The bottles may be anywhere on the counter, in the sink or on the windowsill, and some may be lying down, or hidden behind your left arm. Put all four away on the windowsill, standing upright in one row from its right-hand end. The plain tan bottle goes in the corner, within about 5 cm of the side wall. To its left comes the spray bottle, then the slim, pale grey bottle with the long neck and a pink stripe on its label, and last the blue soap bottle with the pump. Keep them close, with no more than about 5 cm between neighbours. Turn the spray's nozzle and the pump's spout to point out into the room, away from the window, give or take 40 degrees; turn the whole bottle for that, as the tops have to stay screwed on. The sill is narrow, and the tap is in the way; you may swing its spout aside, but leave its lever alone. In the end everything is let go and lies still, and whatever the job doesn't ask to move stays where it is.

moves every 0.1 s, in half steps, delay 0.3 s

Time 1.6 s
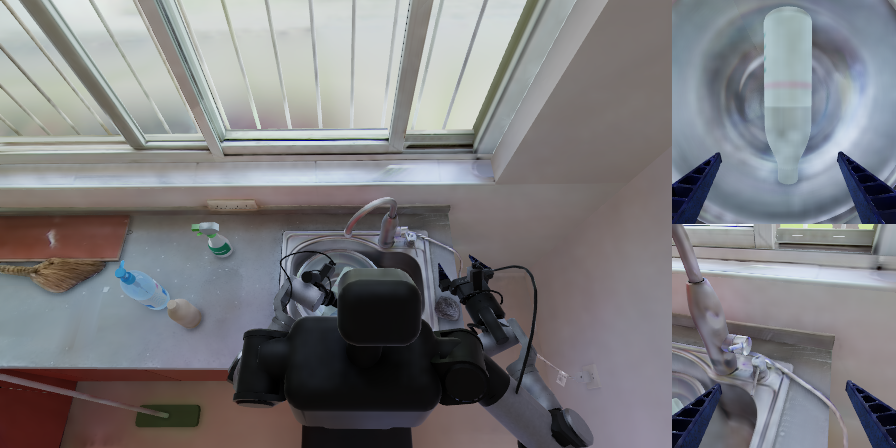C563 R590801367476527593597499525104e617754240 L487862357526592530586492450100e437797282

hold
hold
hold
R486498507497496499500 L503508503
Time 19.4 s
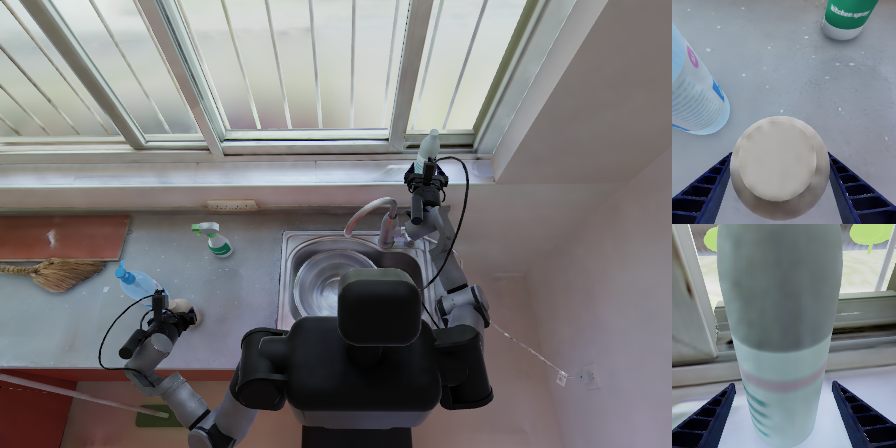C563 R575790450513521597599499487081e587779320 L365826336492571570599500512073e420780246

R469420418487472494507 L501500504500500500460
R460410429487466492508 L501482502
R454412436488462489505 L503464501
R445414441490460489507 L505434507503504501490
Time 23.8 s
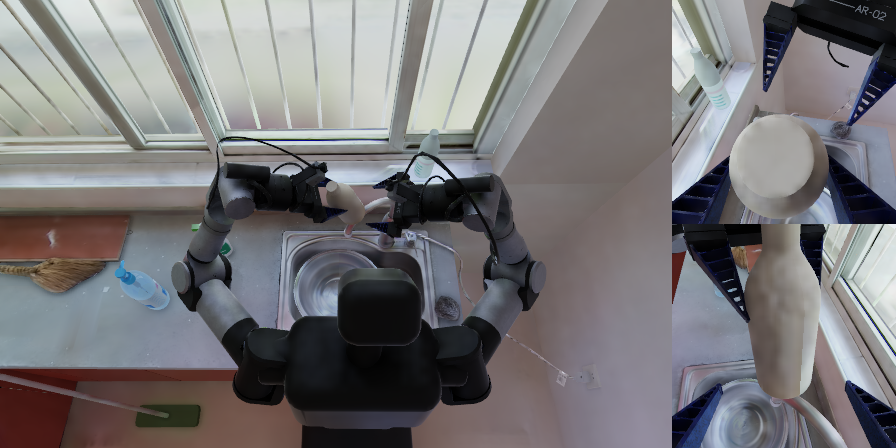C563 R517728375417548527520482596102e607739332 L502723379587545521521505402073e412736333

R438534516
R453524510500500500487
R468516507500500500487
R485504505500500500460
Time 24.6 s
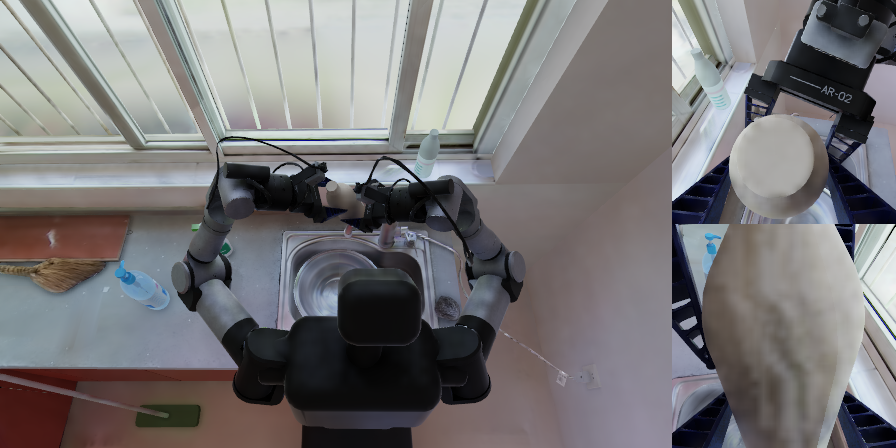C563 R501738381417549526520482596075e598744337 L502723379587545521521505402073e412736333

R499498498500500500460
L499502498500500500520
L499502498500500500520
L500502500500500500516
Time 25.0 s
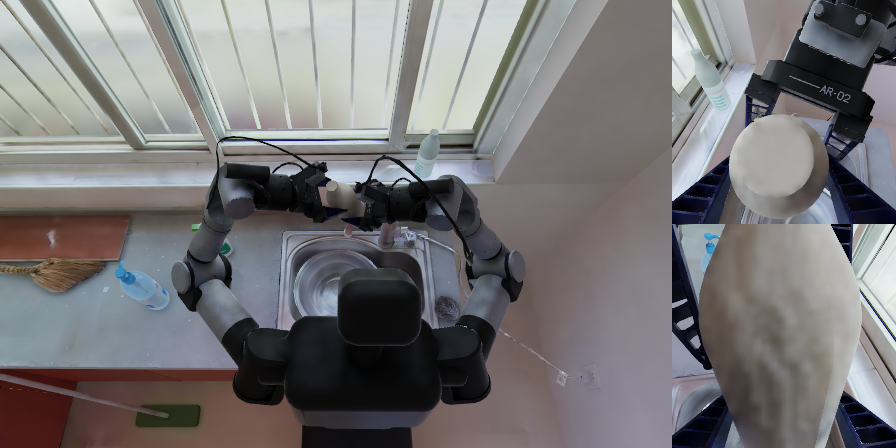C563 R501738381417549526520482596073e598744337 L502723379587545521521505402073e412736333

L498506501
L498504501
hold
hold
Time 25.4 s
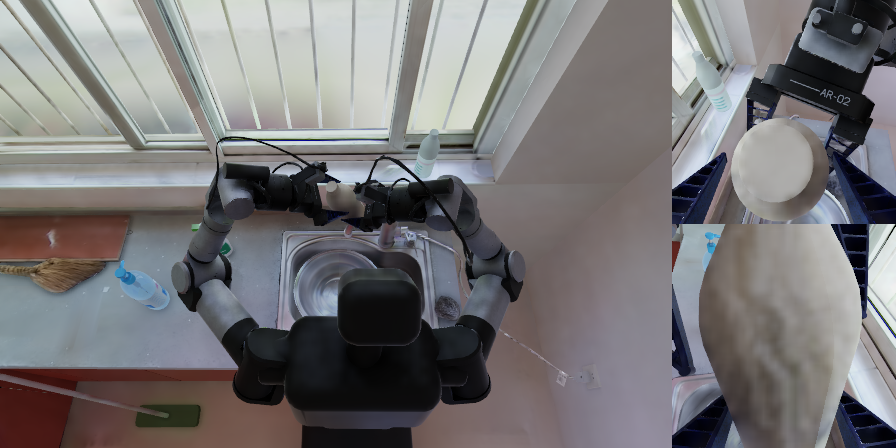C563 R501738381417549526520482596073e599744337 L502722379587544521521506402091e412736333

R515506505 L485494495
R530514508 L471486491
R557518518501506502490 L445474490
R575518527501510502490 L428468487500496500500
R594502545501524504490 L417488504501480504500
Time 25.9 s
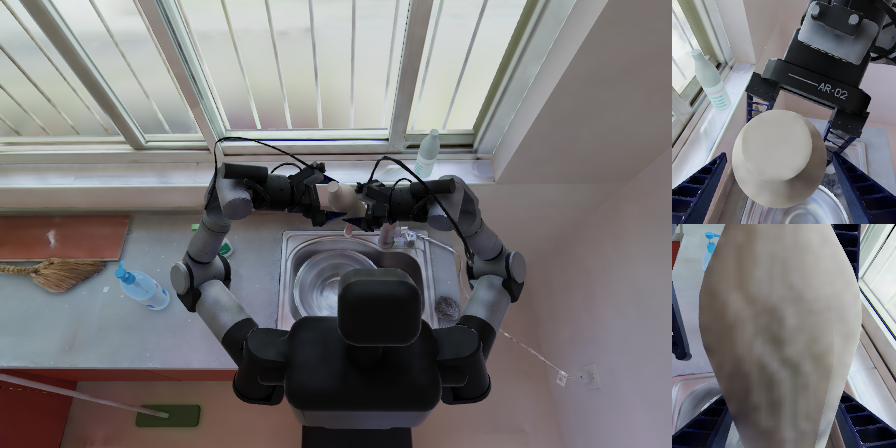C563 R503739381417549526520482596073e600744336 L500722378587544521521505402091e410736332

R606486560502538506490 L412512516503468508500
R608492572504546505490 L417542529503456509494
R606510577501548504490 L421562541504448511494
R604528578499548503490 L428578542502448512493
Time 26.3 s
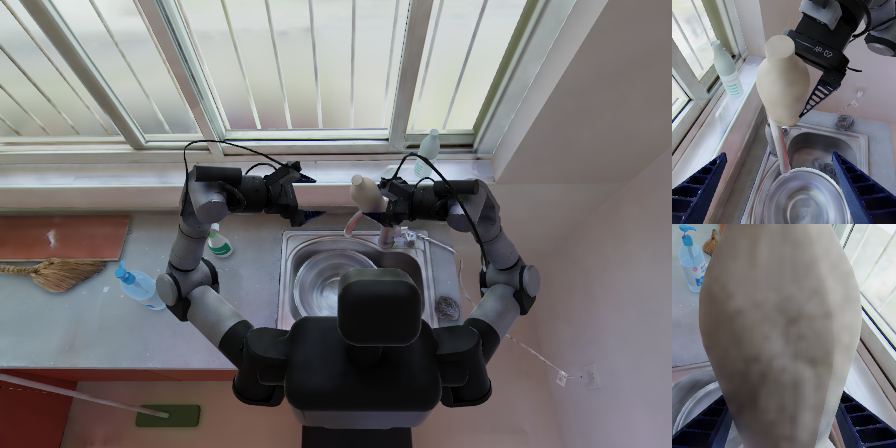C563 R520740389420547537532481593073e608747329 L485719377584546529530507405091e403734325

R599536577499548503490 L432580543501448510500
R596546574499548503490 L437584537501450508494
R595550572499548503490 L438584535502452506500
R597556570499546504490 L439584530503454503495
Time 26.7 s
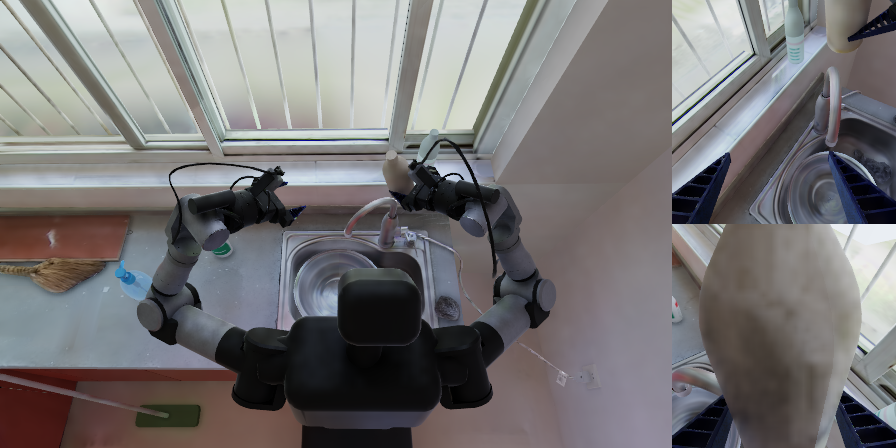C563 R542742406438544564564482575073e616748321 L468731387563551559563512423084e394738311

R597558570500544506490 L441584525503454501500
R596562568500544506490 L443582520501456497495
R595562566502546506490 L446582515501458497500e513560483
R595564564505544507490 L443582512502458495495
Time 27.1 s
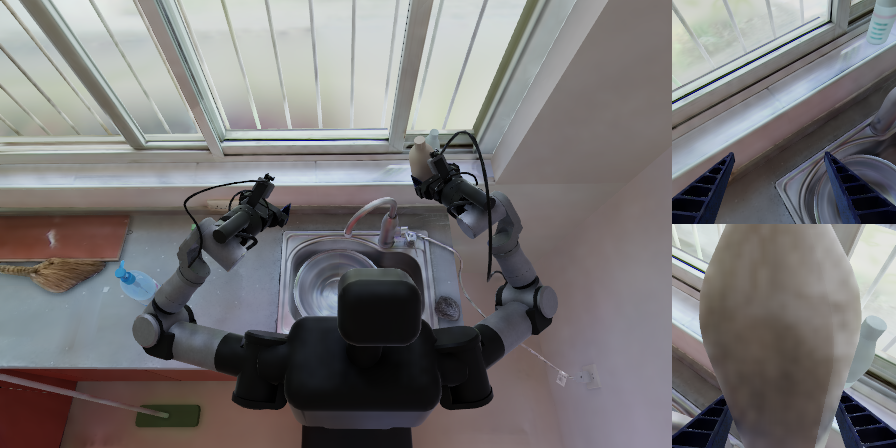C563 R566753423466542584589484543073e616754317 L452750396531550581589516457077e391746302

R593566560505542507490 L446580508502458495500
R595568560505544507490 L444580505502456495500
R593568559506544506490 L448578501504456492500
R589568555509544507490 L446580498504456492500
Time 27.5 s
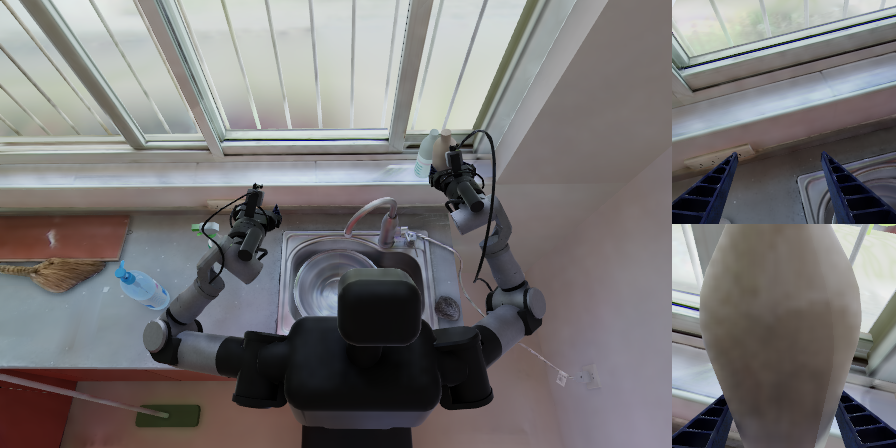C563 R584763436491538592598487515073e612761318 L440764400507547588598514485072e394756299

R589568554511544507490 L445578494504454492500
R585568549511540507490 L445578490504450494500
R584566545511536507490 L447578487505448496500
R571556532508528504490 L450578486505448496500
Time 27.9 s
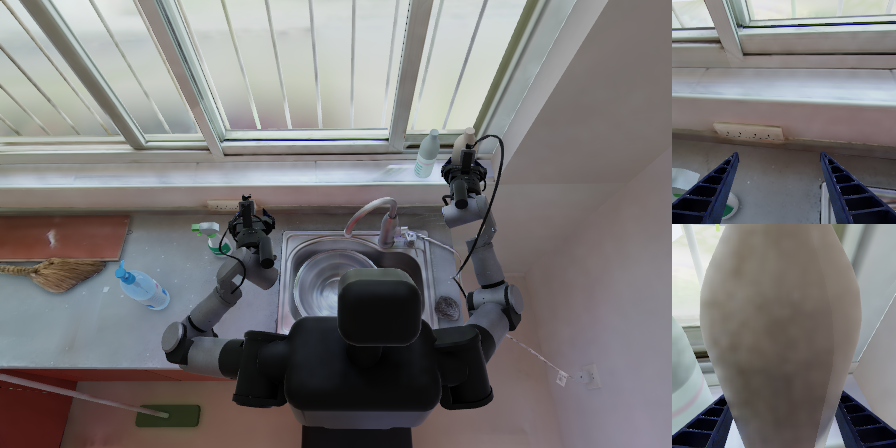C563 R604776448521531593598492481073e601768322 L427778401478543588598509520071e401770297

R553546519503522503490 L449574482506446498500
R534528511501514504490 L452572477506446500500e582554511
R520518508501508504490 L455572474507444502500e589550513
R510508503 L463564473507452502500
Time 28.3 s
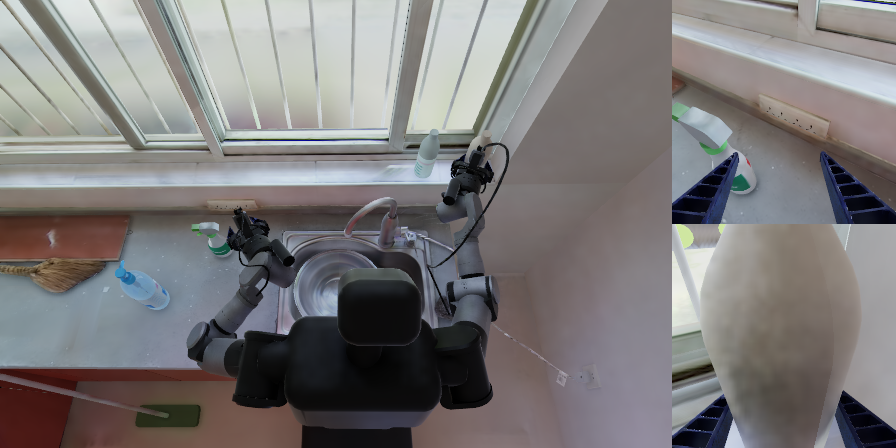C563 R622788457544524587590498455073e589768330 L413795397442539572579504561071e415783299

L471550476506460504500
L479532482503472503500
L490520491501484502500e545516501
L496508495503492501500e534514494
